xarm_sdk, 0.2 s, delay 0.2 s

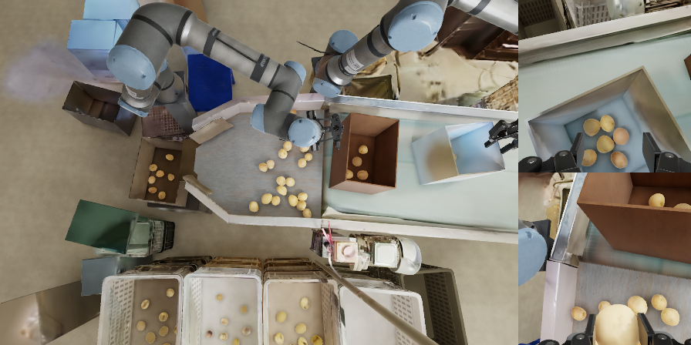R 359 212 738, -31 32 -89, 95 3 -32, 41. L 503 809 778, 33 -26 -91, -44 -89 10, 58. Camera 687 -26 1725, -19 2 -98, 11 99 -1
right.set_servo_cartesian([359.2, 212.5, 737.8, -160.6, -18.4, 85.4])
right.set_gripper_position(398)
left.set_servo_cartesian([503.4, 809.1, 778.0, 173.8, -24.4, -23.7])
left.set_gripper_position(563)

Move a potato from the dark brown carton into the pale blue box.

right.set_servo_cartesian([367.2, 375.4, 764.9, -158.2, -13.5, 76.8])
right.set_gripper_position(8)
left.set_servo_cartesian([503.4, 809.0, 777.9, 173.8, -24.4, -23.7])
left.set_gripper_position(561)
